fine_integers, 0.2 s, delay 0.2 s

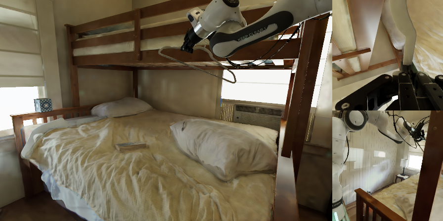R 794 -128 741, 88 -33 -34, -25 28 -93, 6. Camera 185 584 594, 70 -69 -20, -70 -72 3
79366,-12764,74070,-10384,18258,-11304,626

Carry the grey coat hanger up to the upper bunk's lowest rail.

80748,-18960,73478,-10571,18453,-11224,23
